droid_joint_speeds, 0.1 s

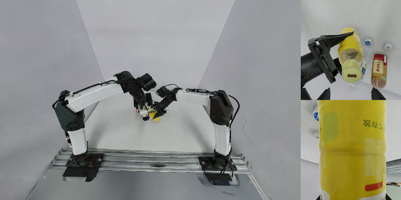R joints 44 116 95 -45 -33 111, 277 -3 138, -14 62 -77, -88 -44 -20, 53. L joints -61 108 118 -76 -10 114, 235 36 268, 35 -27 -89, -6 95 -31, 53. Camera -174 13 676, 75 0 -66, 2 -100 1

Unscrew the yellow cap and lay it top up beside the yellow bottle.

[0.00, 0.00, 0.00, 0.00, 0.00, 0.00, 0.87, 0.02, 0.03, -0.30, 0.27, 0.01, 0.02, 0.49]
